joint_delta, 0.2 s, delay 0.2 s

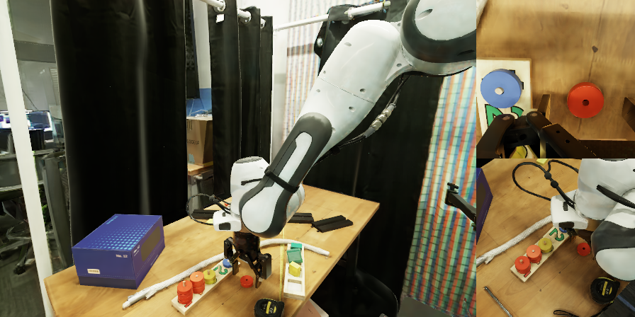R joints -2 20 11 -133 -7 154 -84, 515 92 15, -1 -1 -100, -99 -15 1, 71. Camera 125 470 495, 72 -65 -24, -68 -74 -2

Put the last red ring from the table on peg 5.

R498499502496505507498457
